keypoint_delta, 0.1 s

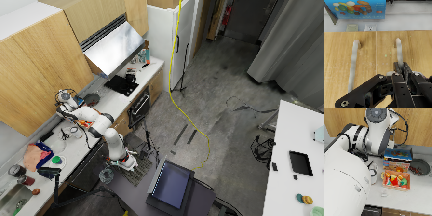R -1025 1284 992, -62 69 36, -51 -1 -86, 9. Camera 1871, 0 81 58, 100 0 0

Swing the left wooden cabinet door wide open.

R533501469501501498509501514
